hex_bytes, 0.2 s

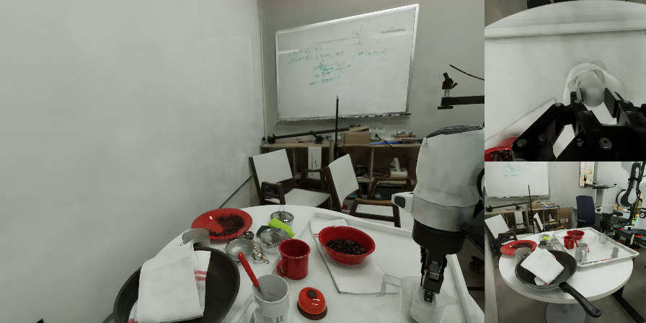R 363 406 387, 0 100 1, -61 0 -79, 31. Camera 497, -2 24 97, 100 7 0

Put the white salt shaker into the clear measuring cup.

8057FA815800800800FFD
